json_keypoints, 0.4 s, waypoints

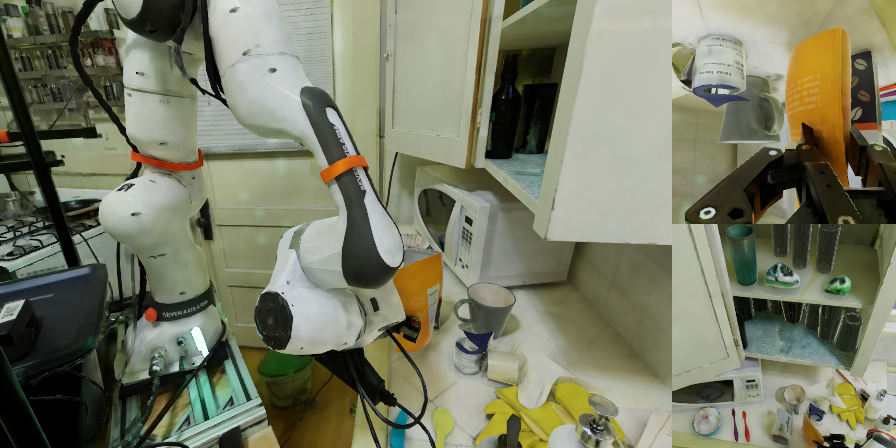R 373 -276 113, 84 25 -48, -27 96 2, 27. Camera 6 -685 529, 44 82 -37, 88 -48 -4
{"arm": {"points": [272.3, -305.9, 170.8, 379.4, -299.3, 112.1, 366.6, -253.7, 113.1]}}

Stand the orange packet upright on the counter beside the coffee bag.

{"arm": {"points": [279.0, -315.4, 145.7, 382.8, -296.4, 87.8, 377.3, -277.1, 87.7]}}
